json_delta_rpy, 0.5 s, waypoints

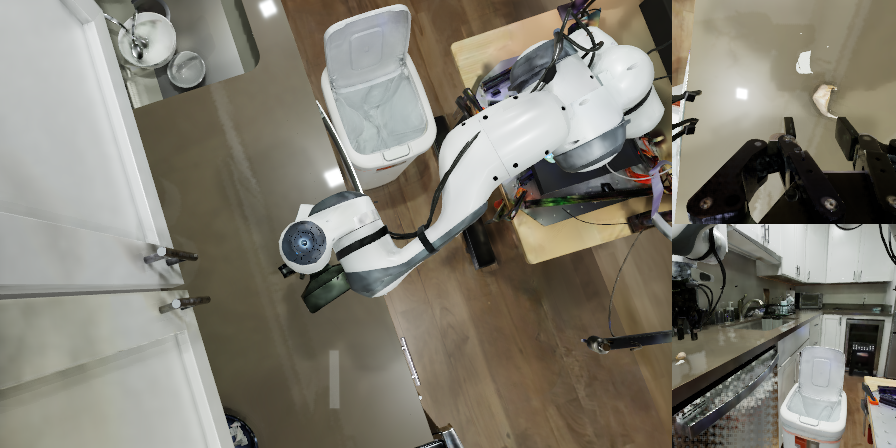R 705 155 72, 2 1 -100, 96 28 3, 42. Camera 668 222 1149, -4 -11 -99, -95 30 0

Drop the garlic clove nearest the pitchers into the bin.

{"arm": {"position": {"x": 13.0, "y": 14.8, "z": 2.0}, "rotation": {"roll": -1.0, "pitch": 1.4, "yaw": -3.3}, "grip": 0.49}}
